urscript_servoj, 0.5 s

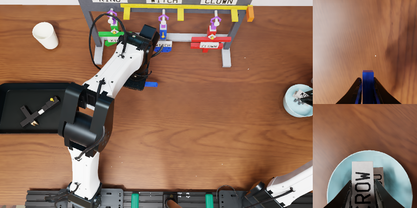R joints -46 120 89 -66 -39 -100, 326 -448 86, 39 49 -78, 78 -62 0, 22. L joints -23 120 95 -65 -6 -100, 382 120 74, 5 12 -99, 98 -21 3, 11. Camera 10 43 892, 34 1 -94, 1 -100 0
servoj([-0.8037, 2.0864, 1.5562, -1.1594, -0.6734, -1.7518]) # right
rq_move(194) # right
servoj([-0.3941, 2.0999, 1.6578, -1.1397, -0.1123, -1.7497]) # left
rq_move(223) # left

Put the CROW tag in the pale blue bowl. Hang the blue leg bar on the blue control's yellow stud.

servoj([-0.8098, 2.1262, 1.4916, -1.0866, -0.6801, -1.7595]) # right
rq_move(241) # right
rq_move(255) # left
